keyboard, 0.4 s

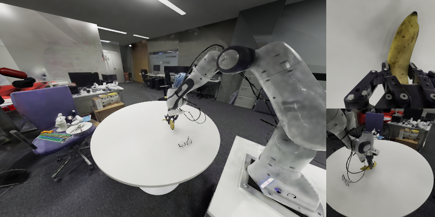R 78 527 758, 0 100 1, -97 0 -23, 38. Camera 571, 0 44 90, 100 0 0

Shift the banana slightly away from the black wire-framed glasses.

> a14 f6 w7 x1
